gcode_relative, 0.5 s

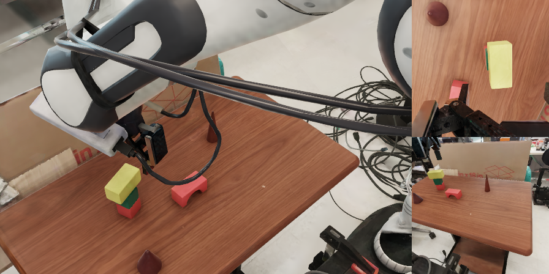R 618 110 117, 2 0 -100, 95 32 2, 88. Camera 116 355 730, 54 -44 -72, -63 -77 0

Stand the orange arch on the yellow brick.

G91 G1 X-20.1 Y-47.9 Z-27.5 A-0.1 B0.1 C-6.0 S87.8
